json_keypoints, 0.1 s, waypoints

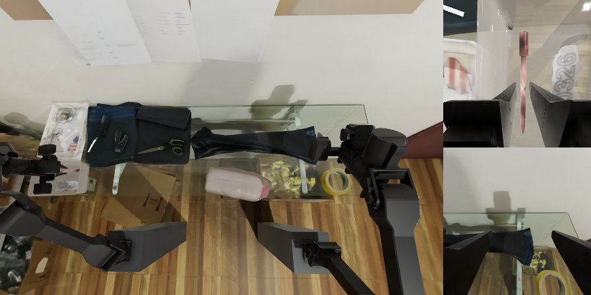R 350 -349 285, 77 1 -64, 0 -100 -1, 85. L 300 629 23, 10 -26 -96, -99 -7 -8, 17. Camera 135 -37 861, 30 2 -95, 0 -100 -2
{"right": {"points": [256.9, -350.0, 361.8, 349.4, -296.7, 285.9, 349.6, -401.6, 285.0]}, "left": {"points": [288.3, 660.8, 138.5, 281.5, 627.9, 21.7, 318.7, 630.6, 24.8]}}

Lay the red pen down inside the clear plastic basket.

{"right": {"points": [257.0, -350.0, 361.5, 349.4, -296.8, 285.6, 349.5, -401.6, 284.7]}, "left": {"points": [286.0, 660.4, 154.2, 278.7, 627.6, 37.3, 317.1, 630.5, 40.5]}}
